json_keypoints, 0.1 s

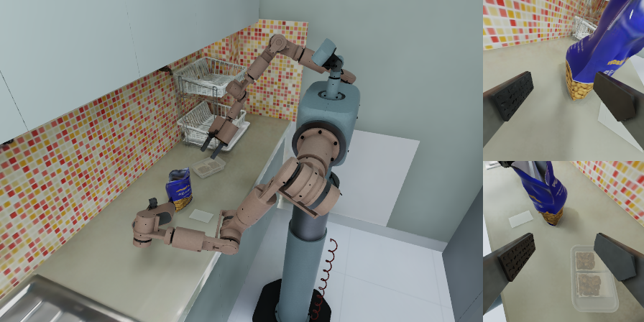R 537 -65 174, 34 61 -72, 87 -49 0, 81. L 597 264 94, 42 -83 -36, -82 -52 25, 82. Camera -70 995 951, 31 -76 -56, -93 -38 0
{"right": {"points": [496.3, -137.9, 260.3, 492.6, -40.2, 174.1, 581.0, -90.0, 173.7]}, "left": {"points": [546.8, 363.6, 137.4, 556.0, 237.3, 106.8, 638.9, 290.3, 81.5]}}

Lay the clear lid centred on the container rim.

{"done": true}
